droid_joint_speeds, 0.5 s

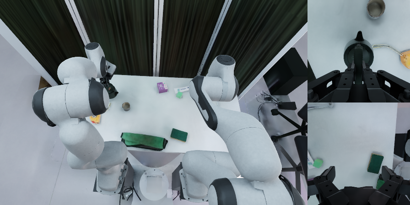R joints 1 -40 0 -153 -1 113 46, 329 -247 312, -2 -1 -100, -100 -1 2, 85. L joints 11 3 1 -135 -1 138 72, 497 348 178, 0 -2 -100, -97 25 -1, 10. Camera -149 6 1141, 48 2 -88, 7 -100 2

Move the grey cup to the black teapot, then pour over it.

[0.00, 0.00, 0.00, 0.00, 0.00, 0.00, 0.00, 0.00, 0.00, 0.10, 0.00, -0.03, -0.01, 0.12, 0.01, 1.00]
